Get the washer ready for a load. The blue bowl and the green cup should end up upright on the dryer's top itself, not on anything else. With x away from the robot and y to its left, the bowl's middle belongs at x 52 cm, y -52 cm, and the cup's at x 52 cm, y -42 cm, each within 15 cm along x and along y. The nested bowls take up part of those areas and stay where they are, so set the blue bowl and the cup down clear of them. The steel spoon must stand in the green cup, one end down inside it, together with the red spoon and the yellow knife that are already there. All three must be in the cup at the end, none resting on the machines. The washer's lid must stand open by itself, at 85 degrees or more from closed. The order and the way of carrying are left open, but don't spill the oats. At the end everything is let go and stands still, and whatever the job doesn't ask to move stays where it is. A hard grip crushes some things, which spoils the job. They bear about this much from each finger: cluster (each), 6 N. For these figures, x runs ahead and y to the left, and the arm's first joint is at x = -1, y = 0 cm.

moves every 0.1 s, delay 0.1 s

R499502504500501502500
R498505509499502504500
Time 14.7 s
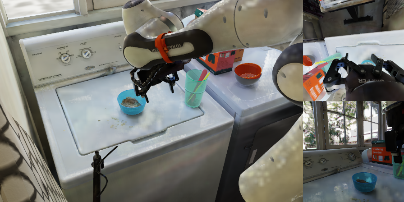C539 R509657450523597505407524471088e576565363

R494511520499504509486
R491517530497506513486
R489521538496508516470
R489523542496509518480
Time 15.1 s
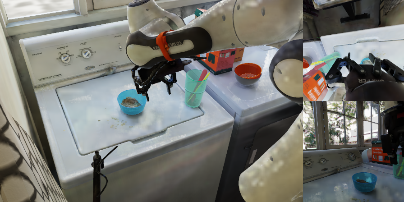C539 R507660455516599504405516475075e575565365

R490520538496507515481
R488519538496507516473
R486516537497506516483
R485514536497506515484
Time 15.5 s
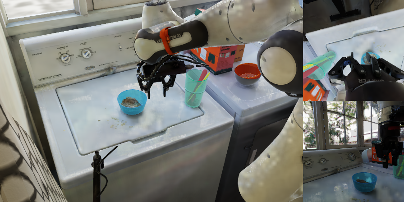C539 R506667466500600500401500483049e574566372

R489509527498504511495
R490507524498503509492
R490505522498503509492
R491504521499503509492
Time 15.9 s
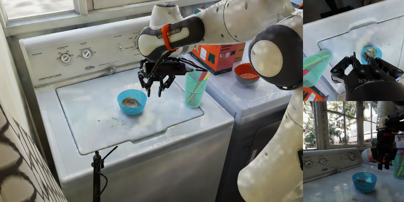C539 R503671473490599499401490488034e572567378

R492504520499502508500
R494504518499502507500
R494503515499501506500
R494502514499501506500
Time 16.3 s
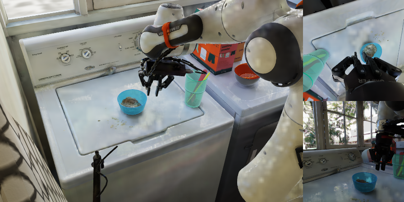C539 R502673477483599498402483492030e572568382

R494502514499501505500
R494502514499501505500
R495501513499501505500
R496500511500501504500
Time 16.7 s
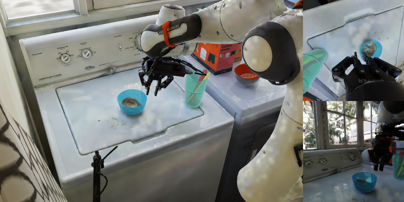C539 R501674480480598498402480493030e571569384

R497499509500500503500
R497498507
R497497506
R497497506
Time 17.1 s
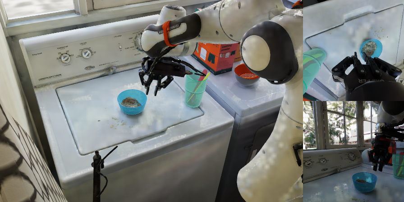C539 R501675481479598498402479494030e571569385

R498498505
R499500503
hold
hold
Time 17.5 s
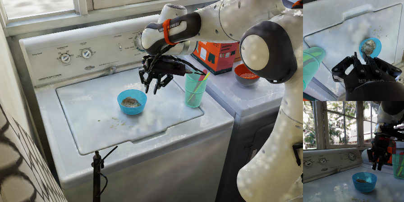C539 R500674482477597498403477494030e571569385

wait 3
R497503498
R495507496501500500500
R491517495
R488526494502500501500
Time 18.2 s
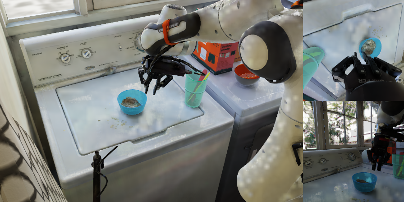C539 R499675482477597498403477493030e570570386

R489531494
R491533494
R494525495
R496518496
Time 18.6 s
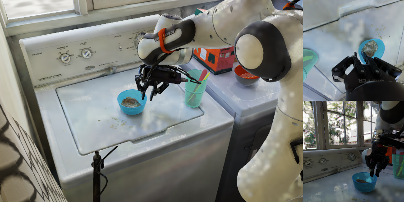C539 R496683482476597499403476493030e569571389

R498509496
R499504496
R500501495501501500471
R500501495501501500471
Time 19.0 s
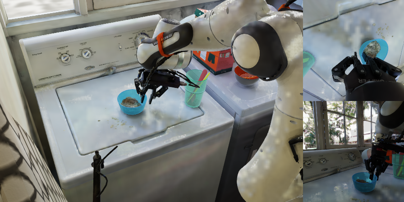C539 R496686482476597499403476493028e568572391

R500501495501501499474
R500501494500500499485
R501501495500500499495
R502501495
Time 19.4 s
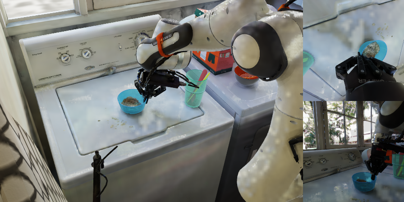C539 R495686482476597499403476493003e568572391

R503501495
R503501496
R503501496
R503501498
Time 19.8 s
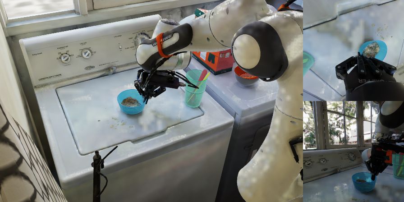C539 R495686481476597499403476493003e568572390

R503501499
R503501500
R502497500
R502494501
R502481501
R502469501
